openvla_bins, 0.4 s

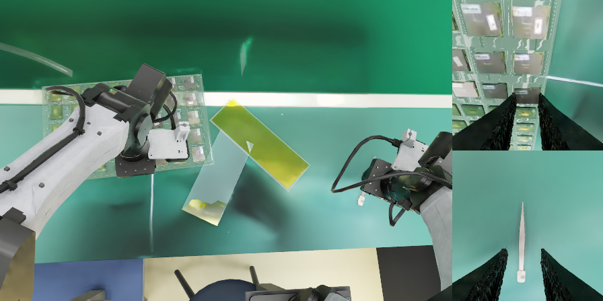R 312 63 738, 0 -1 100, 91 40 0, 44. L -173 16 697, -12 27 96, 17 96 -25, 30. Camera 712, 12 -26 -96

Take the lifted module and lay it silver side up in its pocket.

128 128 128 128 128 128 122 128 128 128 128 128 128 63
